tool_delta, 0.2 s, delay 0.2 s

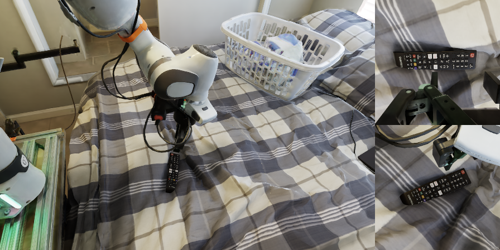R -17 600 498, -20 98 -6, 5 7 100, 61. Camera 787, 2 71 70, 100 -3 0

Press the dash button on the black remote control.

R516497495498504498527
